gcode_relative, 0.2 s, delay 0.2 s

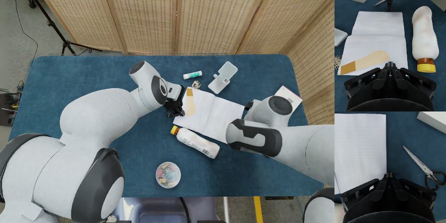R 467 -346 23, 0 0 -100, -37 -93 0, 1. L 565 -82 27, -21 -53 -82, -93 36 1, 1. Camera 245 -13 868, 36 0 -93, 0 -100 0

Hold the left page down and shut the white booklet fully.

T1 G91 G1 X0.4 Y0.9 Z3.1 A0.0 B0.0 C0.0 S0.0
T2 G91 G1 X-0.2 Y-0.2 Z-0.9 A0.0 B0.0 C0.0 S0.0
